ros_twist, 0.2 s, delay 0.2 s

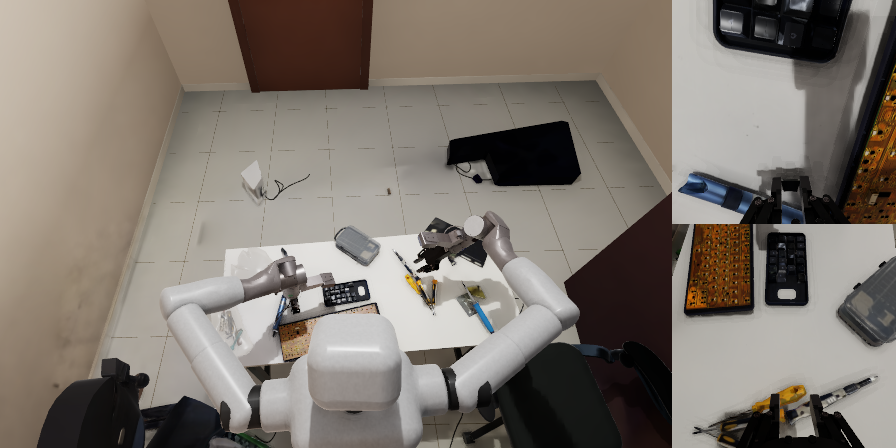R 437 -278 131, -6 61 -79, 100 8 -1, 28. L 363 168 23, -4 7 -100, -96 -28 2, 16. Camera -116 24 1296, 54 -2 -84, -8 -100 -2

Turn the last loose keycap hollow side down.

right_twist: {linear: {x: 0.000, y: 0.000, z: 0.000}, angular: {x: 0.00, y: 0.00, z: 0.00}}
right_gripper: {position: 0.028}
left_twist: {linear: {x: -0.005, y: -0.004, z: -0.007}, angular: {x: 0.65, y: 0.17, z: -0.22}}
left_gripper: {position: 0.009}
